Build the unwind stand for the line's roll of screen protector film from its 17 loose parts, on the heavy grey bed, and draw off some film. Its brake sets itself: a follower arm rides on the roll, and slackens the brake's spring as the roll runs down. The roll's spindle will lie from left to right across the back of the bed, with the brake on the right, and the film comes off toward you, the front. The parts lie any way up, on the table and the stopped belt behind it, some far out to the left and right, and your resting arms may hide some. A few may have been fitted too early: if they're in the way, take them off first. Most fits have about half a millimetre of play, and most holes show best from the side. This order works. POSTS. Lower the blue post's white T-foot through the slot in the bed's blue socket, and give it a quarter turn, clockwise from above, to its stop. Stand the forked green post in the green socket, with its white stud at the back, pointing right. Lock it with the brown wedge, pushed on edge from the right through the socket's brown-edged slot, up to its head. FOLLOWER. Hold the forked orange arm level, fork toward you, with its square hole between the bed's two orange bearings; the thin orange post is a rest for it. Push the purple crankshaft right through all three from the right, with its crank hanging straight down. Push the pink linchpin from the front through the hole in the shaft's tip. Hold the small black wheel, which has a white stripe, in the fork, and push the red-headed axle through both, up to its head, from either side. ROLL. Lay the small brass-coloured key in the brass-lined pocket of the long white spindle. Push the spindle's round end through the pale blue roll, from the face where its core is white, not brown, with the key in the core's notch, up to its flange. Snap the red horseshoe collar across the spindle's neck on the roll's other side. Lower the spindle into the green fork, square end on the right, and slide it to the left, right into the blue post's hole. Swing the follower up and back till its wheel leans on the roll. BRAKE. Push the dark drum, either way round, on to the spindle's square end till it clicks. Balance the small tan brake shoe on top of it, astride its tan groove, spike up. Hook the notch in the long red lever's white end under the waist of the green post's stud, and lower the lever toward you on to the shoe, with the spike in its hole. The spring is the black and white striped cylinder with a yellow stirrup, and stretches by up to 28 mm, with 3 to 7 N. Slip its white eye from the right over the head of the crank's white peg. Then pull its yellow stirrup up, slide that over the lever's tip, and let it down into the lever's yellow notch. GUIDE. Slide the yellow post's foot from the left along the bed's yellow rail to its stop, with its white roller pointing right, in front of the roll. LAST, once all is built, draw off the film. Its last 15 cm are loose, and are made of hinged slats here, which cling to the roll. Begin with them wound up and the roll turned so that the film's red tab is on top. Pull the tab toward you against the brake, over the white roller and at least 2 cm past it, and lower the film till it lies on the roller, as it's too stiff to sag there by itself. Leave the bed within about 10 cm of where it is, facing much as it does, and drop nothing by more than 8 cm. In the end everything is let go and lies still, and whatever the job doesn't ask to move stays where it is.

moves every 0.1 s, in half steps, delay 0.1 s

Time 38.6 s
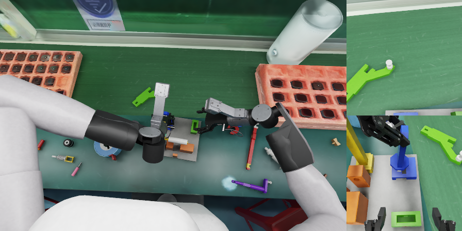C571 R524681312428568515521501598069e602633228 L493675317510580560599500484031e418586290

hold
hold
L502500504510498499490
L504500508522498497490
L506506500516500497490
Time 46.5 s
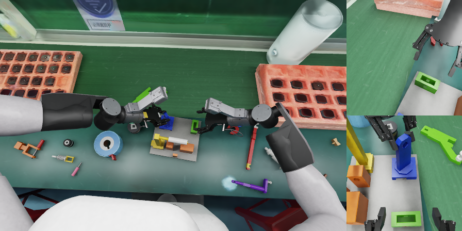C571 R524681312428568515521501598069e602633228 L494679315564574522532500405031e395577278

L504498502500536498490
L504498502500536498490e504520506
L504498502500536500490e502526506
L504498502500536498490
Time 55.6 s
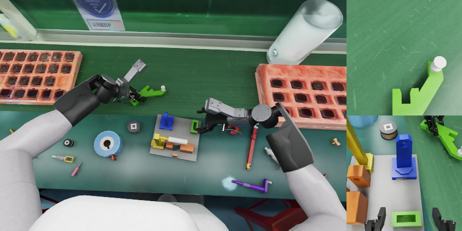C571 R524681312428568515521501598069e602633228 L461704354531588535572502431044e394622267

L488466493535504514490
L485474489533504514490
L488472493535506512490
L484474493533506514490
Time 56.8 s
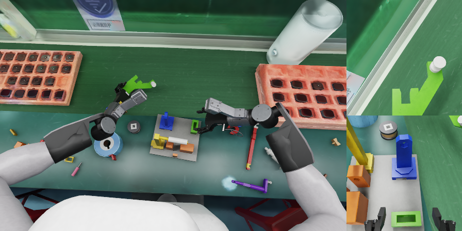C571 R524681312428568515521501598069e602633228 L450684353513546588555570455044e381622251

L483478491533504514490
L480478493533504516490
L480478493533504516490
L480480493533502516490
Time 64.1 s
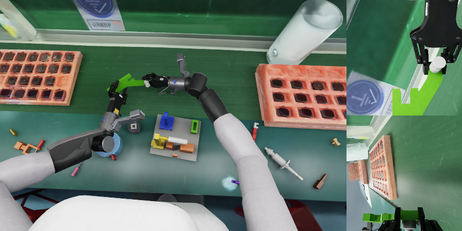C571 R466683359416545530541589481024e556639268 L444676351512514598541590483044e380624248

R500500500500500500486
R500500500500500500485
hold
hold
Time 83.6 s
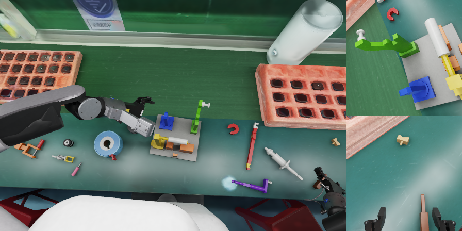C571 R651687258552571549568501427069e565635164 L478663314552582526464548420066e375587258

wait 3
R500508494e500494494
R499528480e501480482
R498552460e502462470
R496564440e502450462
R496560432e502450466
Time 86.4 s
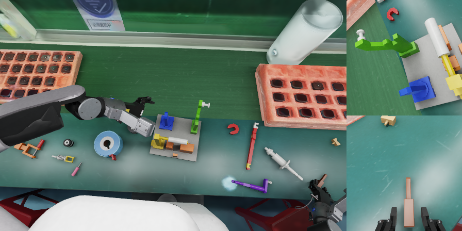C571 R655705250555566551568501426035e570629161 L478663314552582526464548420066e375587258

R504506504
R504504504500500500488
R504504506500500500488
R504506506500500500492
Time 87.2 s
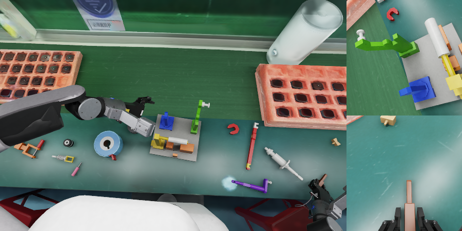C571 R657707251555566551568501426023e571630162 L478663314552582526464548420066e375587258

R500500500500500500476
R500500498500500500476
R500500498498500500486
R500500498498500502485
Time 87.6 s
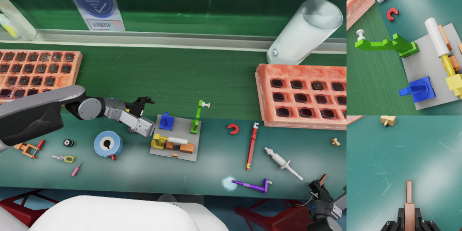C571 R657707251555566551568501426015e571630162 L478663314552582526464548420066e375587258

R500500498500500500485
hold
hold
hold
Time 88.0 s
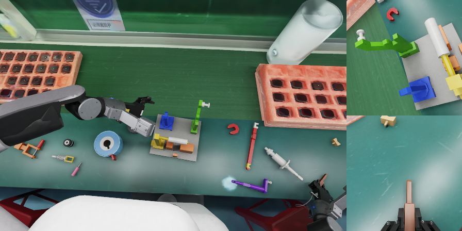C571 R657707251555566551568501426015e571630162 L478663314552582526464548420066e375587258

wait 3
R500460500
R500420500
R506434502
R504476500
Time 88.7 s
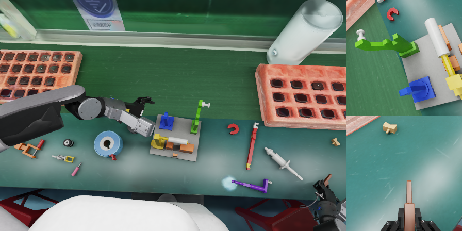C571 R656699251554566551568501426015e571627160 L478663314552582526464548420066e375587258

hold
hold
hold
R495498524502494502490e512504507
R481492587510478507490e538512526
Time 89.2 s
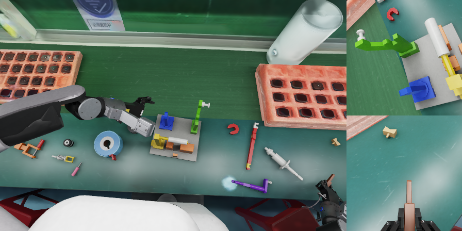C571 R656697252554566552568501427015e572627161 L478663314552582526464548420066e375587258

R462474667521458513490e569522554
R445448720527444514490e593524580
R434418734527438512490e602516598
R429394719527438510490e601504606
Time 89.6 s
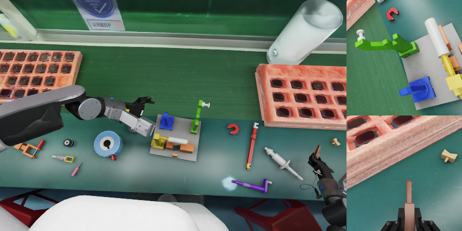C571 R647691284528562573586517452015e584629171 L478663314552582526464548420066e375587258

R433384682522442507490e588490601
R450396631516454503490e567482582
R471426580510474501490e541484554
R490466535506490500490e517492523
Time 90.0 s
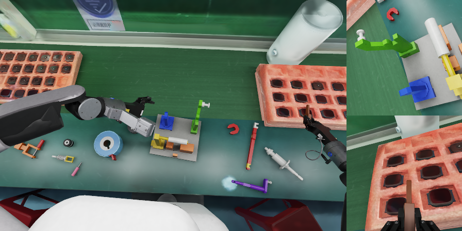C571 R634672316496552585596526489015e600628187 L478663314552582526464548420066e375587258

R498492508
hold
hold
hold
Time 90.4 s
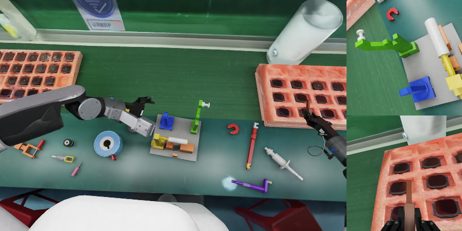C571 R633669318493550586596527492015e601627190 L478663314552582526464548420066e375587258

R494500506e500500504
R475506516500492498490e503504510
R448512529502484498490e503508520
R422516541504476498490e506510528
R399522548504468496490e506512536
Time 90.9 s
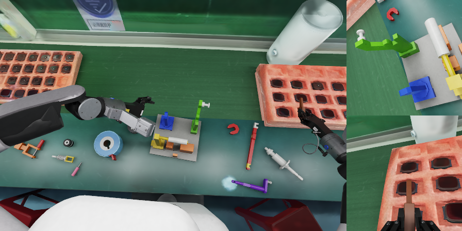C571 R626672322488550586597525499015e602628192 L478663314552582526464548420066e375587258

R379524551506462494490e507512544
R361524549506456494490e509512550
R348526539506450492490e509510554
R344526530507446490490e510506558
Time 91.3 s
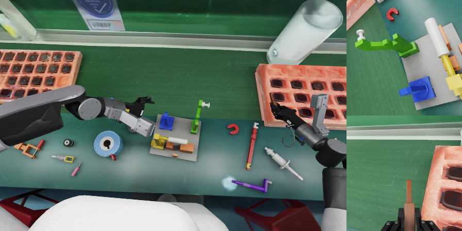C571 R601678330466549580594520527015e603630200 L478663314552582526464548420066e375587258

R343530516505442488490e510502560
R348534497505440484490e510498560
R359532483505440482490e510494558
R374538466503440482490e509490554
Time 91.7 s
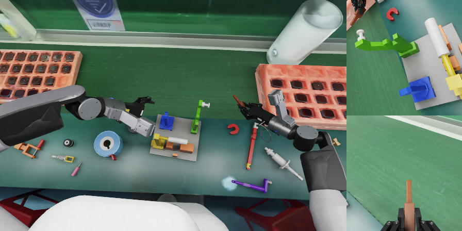C571 R570685331441551562576510564015e605631211 L478663314552582526464548420066e375587258

R395540454501442482490e509488552
R416542445499446480490e509486548
R438542442499450480490e509484542
R458538442499454482490e506482538
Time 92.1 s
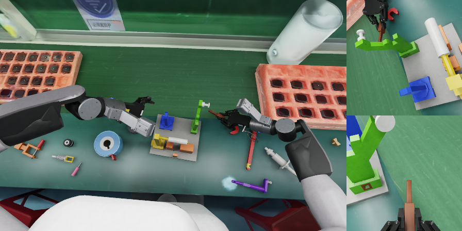C571 R550695320429561535545502589015e607628221 L478663314552582526464548420066e375587258

R475534447497460484490e506484532
R487528457497468486490e506486526
R496520468499478490490e503488518
R501512482500486494490e503492510
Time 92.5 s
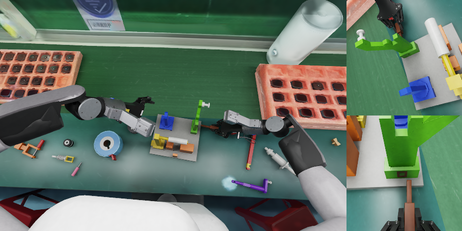C571 R544702309429569515520500598015e608626226 L478663314552582526464548420066e375587258

R502504494500494496490e500496506
hold
hold
hold
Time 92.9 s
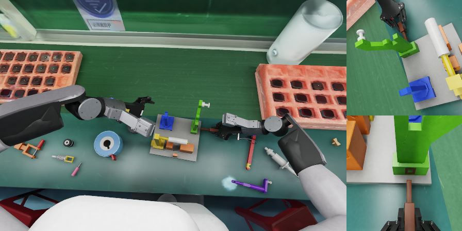C571 R545703307430570511516500599015e608625227 L478663314552582526464548420066e375587258

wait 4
R496500500500500502490
R494500502
R490500503500500504490
R490500503500500506490
R490500501
R492500500500500504490
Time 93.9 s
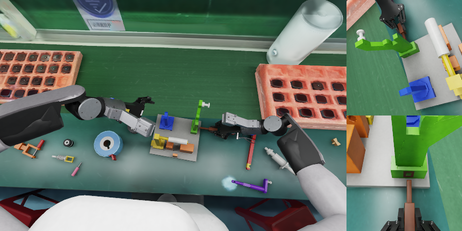C571 R543703308428569512516500599015e607626228 L478663314552582526464548420066e375587258

R490500501
R490500501500500504490
R492502500
R492502500
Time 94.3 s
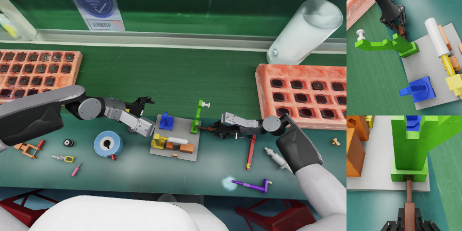C571 R542703308427567512516500599015e607627228 L478663314552582526464548420066e375587258

R492500500
R494500498
R492500500
R490502501
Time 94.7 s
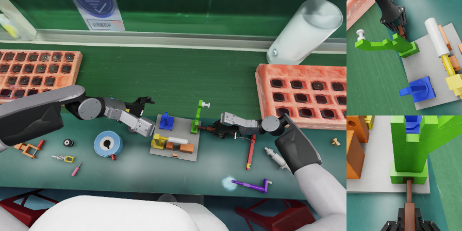C571 R541703308427567512516500599015e607627228 L478663314552582526464548420066e375587258

R488500501
R490498501
R492500500
R492500500
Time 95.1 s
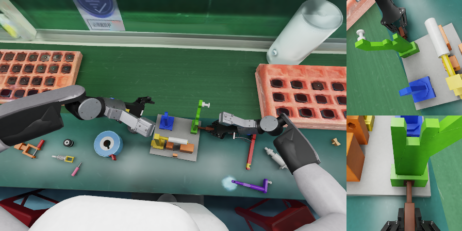C571 R539703308427567512516500599014e606627228 L478663314552582526464548420066e375587258

R490500501
R488500503
R490500501
R492498500
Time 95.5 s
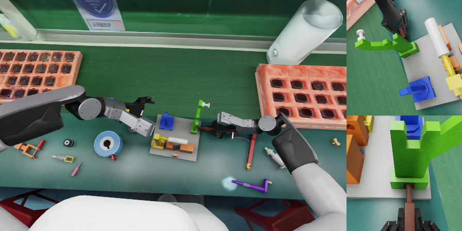C571 R538703309427567512516500599014e606628229 L478663314552582526464548420066e375587258

R492500500
R490500501
R488500501
R492500500
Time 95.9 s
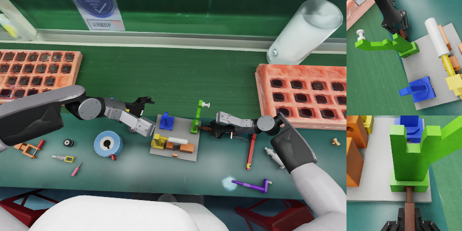C571 R537703309427567512516500599014e606628229 L478663314552582526464548420066e375587258

R492500500
R490500503
R488500503
R488498501
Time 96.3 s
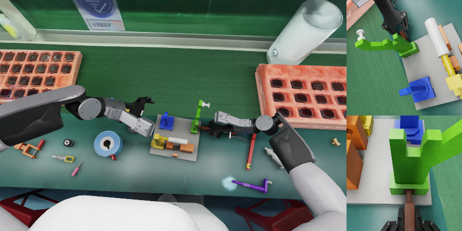C571 R535703309427567512516500599014e605629229 L478663314552582526464548420066e375587258

R492498500
R492500500
R492500500
R490500501
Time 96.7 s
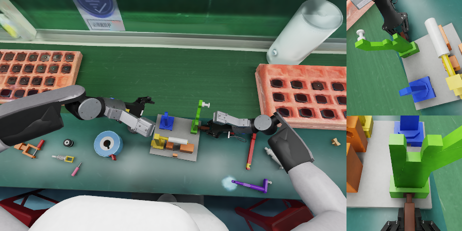C571 R534703309427567512516500599014e605629230 L478663314552582526464548420066e375587258

R488500503
R490500501
R492498500
R492500500
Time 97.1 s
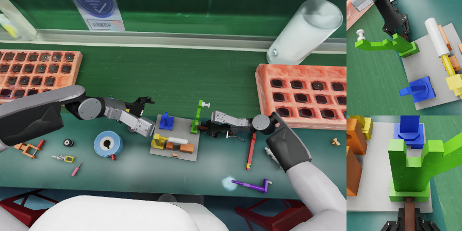C571 R533703309427567512516500599014e604630230 L478663314552582526464548420066e375587258

R492500500
R492500500
R492500500
R492500500
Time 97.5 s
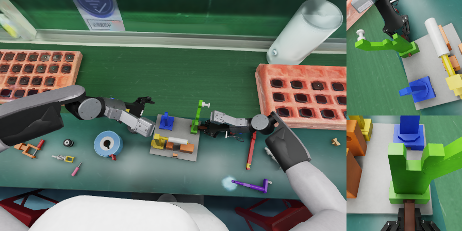C571 R532703310427567512516500599014e604630230 L478663314552582526464548420066e375587258

R492500500
R492500500
R492500500
R494498500
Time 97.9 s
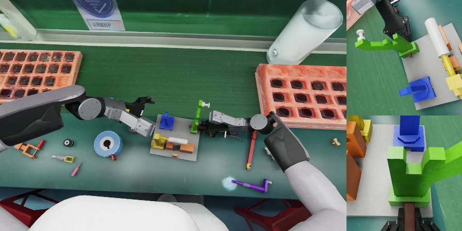C571 R531703310427567512516500599014e604630230 L478663314552582526464548420066e375587258

R494498500
R494500500
R494500500
R494498500
R494498500
R494500500
R494500500
R494498500500500502524
R494498500500500502524
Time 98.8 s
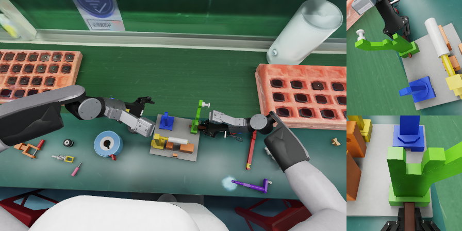C571 R531703310427567512516500599015e604630230 L478663314552582526464548420066e375587258

R496500500500500500520
R500500500500500500505
hold
hold
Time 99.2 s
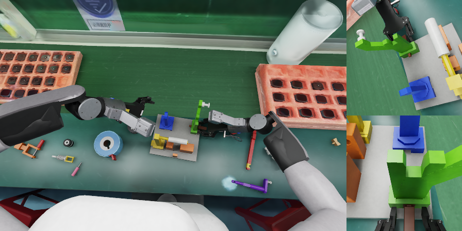C571 R530703310427567512516500599036e604630230 L478663314552582526464548420066e375587258

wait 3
R530470494
R558440490
R558416496502500496533
R536406496502500496533
R514440497502500498522
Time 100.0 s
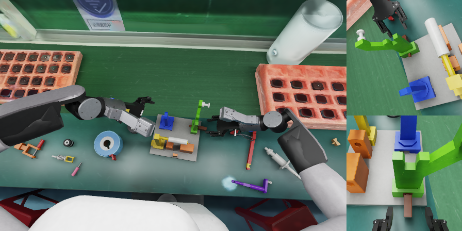C571 R538690309426567512516501599055e609623228 L478663314552582526464548420066e375587258

R508480500500500498506
hold
hold
hold
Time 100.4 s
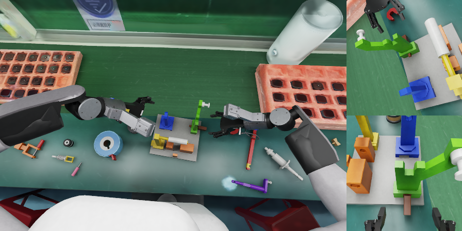C571 R539685308427567512516500599069e611619227 L478663314552582526464548420066e375587258

hold
R500500500500500500460
R500500500500500500460
R500500500500500500460
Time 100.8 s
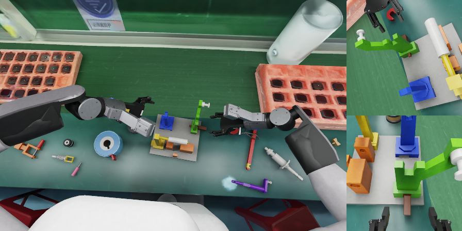C571 R539685308427567512516500599048e611619227 L478663314552582526464548420066e375587258

R500500500500500500461
R500500500500500500472
R500500500500500500489
hold
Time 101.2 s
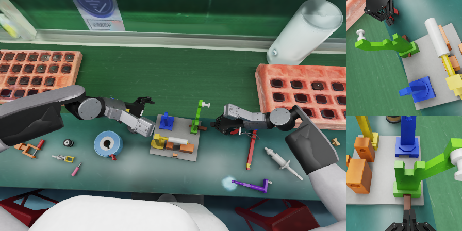C571 R539685308427567512516500599000e611619227 L478663314552582526464548420066e375587258

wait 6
R496502504496506504500e496508498
R487508519485524515500e486532493
R482520531470546530500e471560482
R484538529454562541500e456580467
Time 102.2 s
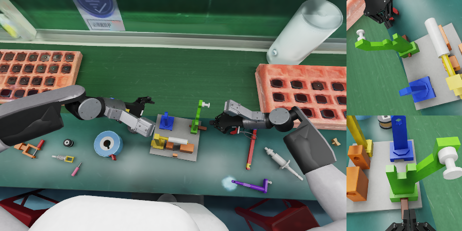C571 R538685311424563516528509596000e609623225 L478663314552582526464548420066e375587258

R499558514441572546500e445586449
R513574491433572548500e438582434
R526582470435566544500e437570428
R528576460444552537500e446550435
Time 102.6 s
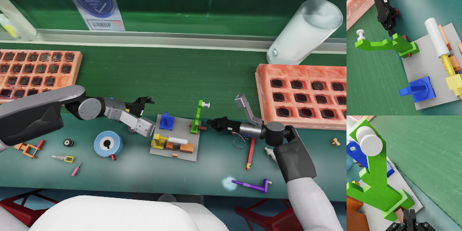C571 R538696314418547532557557560000e599638217 L478663314552582526464548420066e375587258

R520552465463532524500e463528454
R511524481485514509500e485512479
R504504496
hold
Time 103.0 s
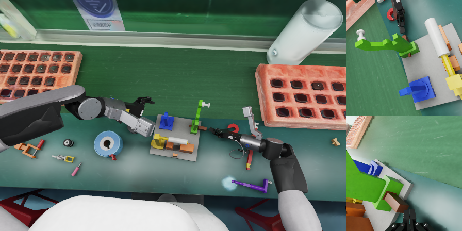C571 R541704309419544539556575534000e592644209 L478663314552582526464548420066e375587258

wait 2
R498500500
R494502500
R492502500
R490500501
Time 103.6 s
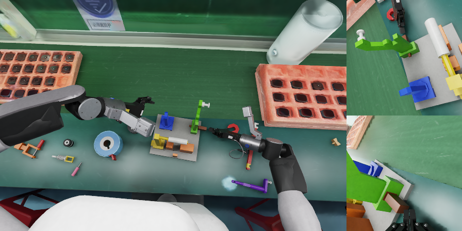C571 R541704309419543539557575534000e592645209 L478663314552582526464548420066e375587258

R490500501
R490502501
R490502501
R490500501
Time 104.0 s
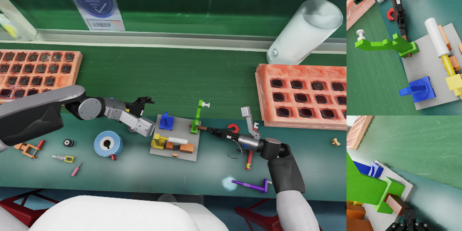C571 R539704309419543539557575534000e591645209 L478663314552582526464548420066e375587258

R492500500
R494500500
R494500500
R494500500
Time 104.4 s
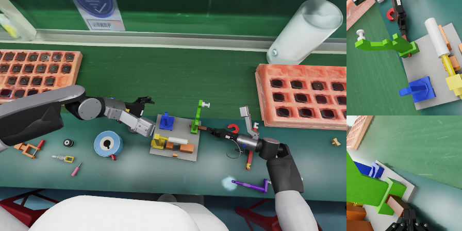C571 R538704309419543539556575534000e591645209 L478663314552582526464548420066e375587258

R492502500
R492500500
R492500500
R494498500
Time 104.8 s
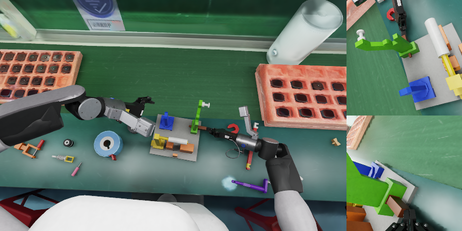C571 R537705309419544539557575534000e591646209 L478663314552582526464548420066e375587258

R496498500
R496498500
R496498500
R496498500
R496498500
R496500500
R498500500
R502498498
R504498498
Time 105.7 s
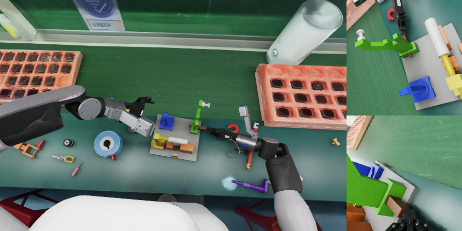C571 R537705309419544539557575534000e591646209 L478663314552582526464548420066e375587258

R508500498
R512502499
R514502499
R512502499
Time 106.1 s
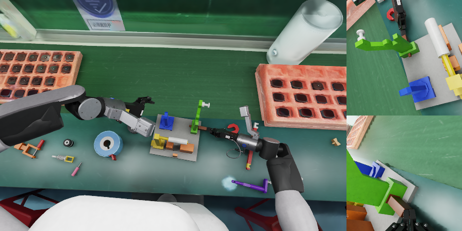C571 R538704309418543539556575534000e591645209 L478663314552582526464548420066e375587258

R510502499
R508502500
R506502500
R504502500
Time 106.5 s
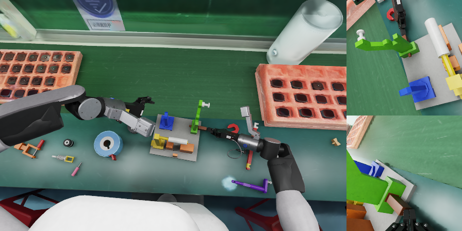C571 R539704309418543538556575534000e592645209 L478663314552582526464548420066e375587258

R504502500
R506500500
R504500500
hold
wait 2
